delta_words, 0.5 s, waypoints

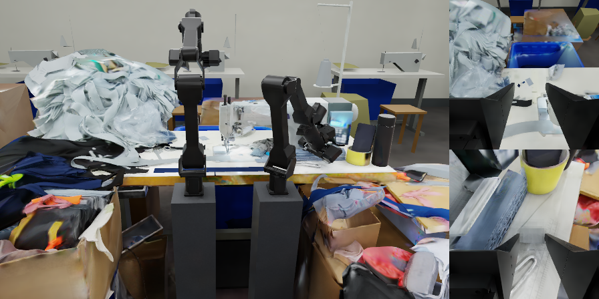R 402 493 1156, 55 78 28, 44 1 -90, 35. L -114 168 1292, -4 64 77, 100 0 4, 48. Camera 525, 0 37 93, 100 -1 0

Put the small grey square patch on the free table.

R up 11 near 4 ccw 1 tipright 1 close 8 L up 4
